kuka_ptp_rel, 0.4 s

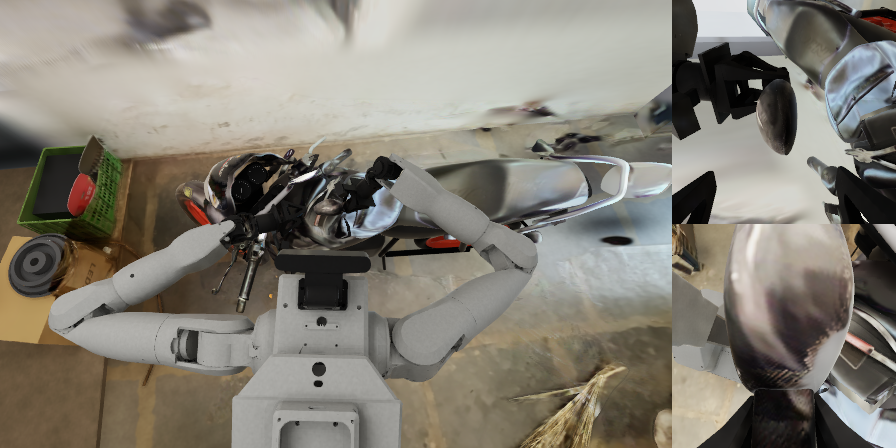R joints -62 -54 66 115 -24 -39 76, 440 -66 1245, -25 52 -82, 95 30 -10, 33. L joints 14 79 -31 -142 -20 -10 19, 382 83 1304, 37 -86 -35, -15 32 -94, 71. Camera -7 -21 2316, 34 -1 -94, 2 -100 1

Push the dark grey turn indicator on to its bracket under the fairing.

R: PTP_REL {A1 -0.03, A2 0.03, A3 0.04, A4 -0.06, A5 -0.04, A6 -0.03, A7 0.02}
R: GRIP(0.0)
L: PTP_REL {A1 1.80, A2 -7.20, A3 -2.22, A4 1.67, A5 -3.05, A6 0.84, A7 4.84}
L: GRIP(72.2)
